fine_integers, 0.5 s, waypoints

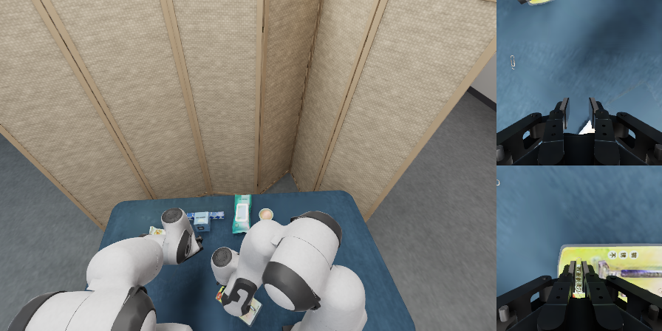R 226 48 34, -1 0 -100, -63 -77 0, 7. L 346 206 130, 0 0 -100, -51 86 0, 25. Camera -69 -28 1145, 67 -4 -74, -8 -100 -1
22638,4759,3401,-29591,10537,136,720,34566,20585,13015,8312,-30248,31,2501

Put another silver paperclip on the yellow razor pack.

22641,4594,3570,-29588,10524,101,0,34570,20583,13027,8309,-30237,25,2498
